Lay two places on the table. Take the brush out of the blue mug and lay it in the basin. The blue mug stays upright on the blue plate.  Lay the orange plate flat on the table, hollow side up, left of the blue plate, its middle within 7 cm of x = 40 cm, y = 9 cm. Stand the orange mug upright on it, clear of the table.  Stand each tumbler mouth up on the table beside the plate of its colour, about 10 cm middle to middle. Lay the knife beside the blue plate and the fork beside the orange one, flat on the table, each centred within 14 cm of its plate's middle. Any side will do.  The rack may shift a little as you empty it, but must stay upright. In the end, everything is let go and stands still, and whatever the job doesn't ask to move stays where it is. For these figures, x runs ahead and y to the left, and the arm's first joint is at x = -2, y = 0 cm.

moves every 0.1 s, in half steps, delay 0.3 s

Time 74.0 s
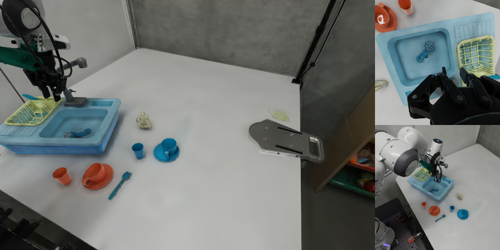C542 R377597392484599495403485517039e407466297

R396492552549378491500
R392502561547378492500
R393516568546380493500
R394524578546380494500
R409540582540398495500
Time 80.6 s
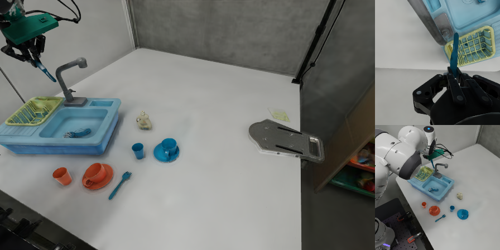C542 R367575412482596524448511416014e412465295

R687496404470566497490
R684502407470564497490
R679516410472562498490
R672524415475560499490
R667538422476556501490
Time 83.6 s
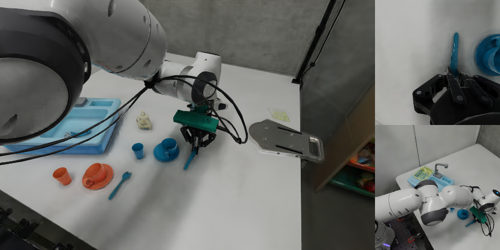C542 R507640365491597476408501538014e449517297

hold
hold
hold
hold
hold
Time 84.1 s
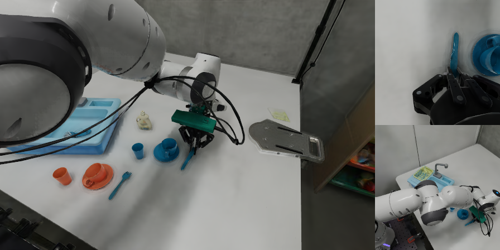C542 R506641365489596475409500541014e449518297

R499500498500500500518
R499498498500500500518
R499488498500500500518
R499478498500500500509
R496446496
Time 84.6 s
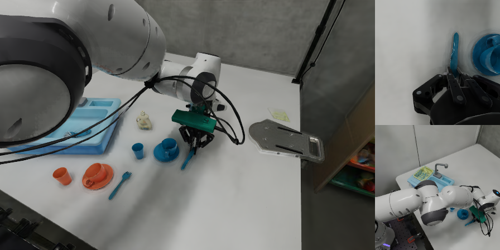C542 R506640365489596475409500541018e449518297

R490414494502500499500
R466380481508500498540
R442356464510500497540
R425368453512500496540
R413388439512500496540
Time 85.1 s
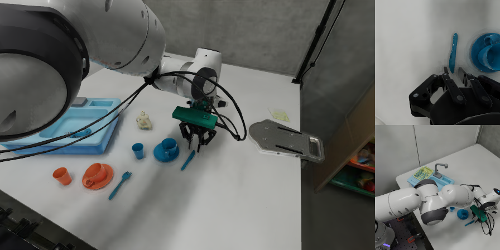C542 R507636367490597477409500541033e449514296

R400418427511498499535
R400438425511498499526
R383430424516498496516
R367414424519500493508
R344408417521500492500
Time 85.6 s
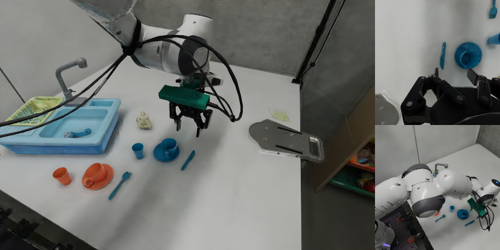C542 R499616365493598483409501541075e445487291

R331406410520498490500
R332412408518498491500
R342420409518498491500
R380434422514500493500
R413446434512500492500
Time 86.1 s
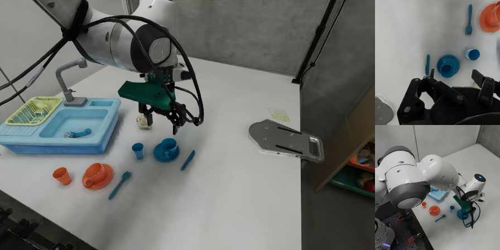C542 R477605358496600492409499541087e435466281

R451462453508500494500
R475474468508498494500
R487484482506498495500
R492488488507498496500
R494488492505498497500
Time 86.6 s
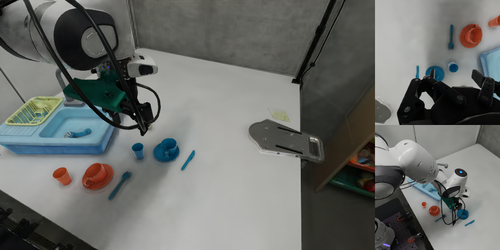C542 R459596348498600497409499541087e423452271

R494488492505498497500
R494488492
R496490493
R497492495
R499496498
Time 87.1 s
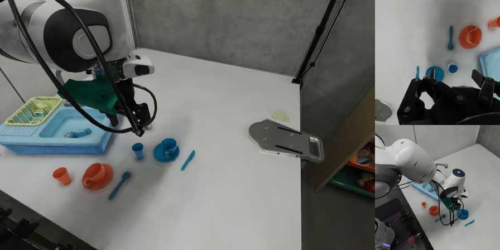C542 R458595347499600499409499541087e421450269

hold
hold
R502504504
R502504504
R502504504
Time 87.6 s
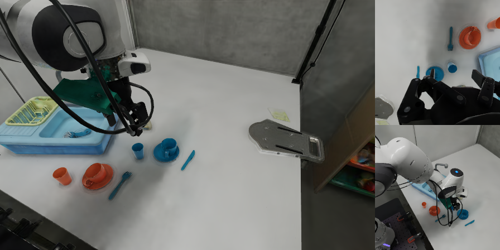C542 R457594346500600500409500541087e420449267

R502504504
R502504504
R502504504
R502504504
R502504504
R502504504
R502504504
R502502504
R503500505
R504500503
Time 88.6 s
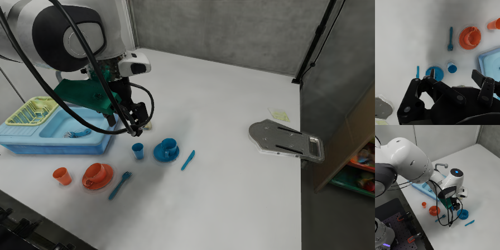C542 R457594346499600500408500540087e420449267

hold
hold
hold
hold
hold
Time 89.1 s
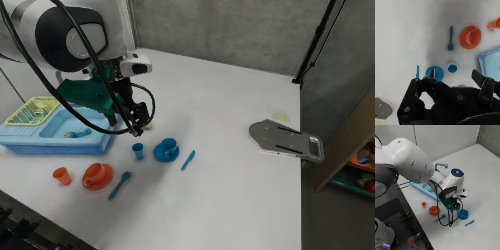C542 R457594346499600500408499540087e420449268

done
